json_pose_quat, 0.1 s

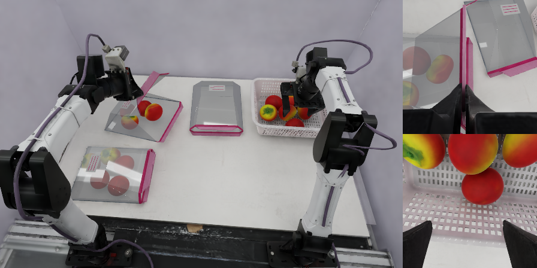R 457 -354 132, 31 3 -95, 4 -100 -2, 87. L 465 202 242, 74 -45 -50, -34 -89 31, 3. Camera -129 -27 838, 57 3 -82, 1 -100 -3
{"right": {"position": [0.457, -0.354, 0.132], "rotation": [0.011, -0.987, -0.017, -0.159], "gripper": 0.087}, "left": {"position": [0.465, 0.202, 0.242], "rotation": [0.221, 0.862, -0.080, 0.449], "gripper": 0.003}}

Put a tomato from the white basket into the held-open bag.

{"right": {"position": [0.452, -0.368, 0.113], "rotation": [0.003, -0.992, -0.001, -0.126]}, "left": {"gripper": 0.000}}
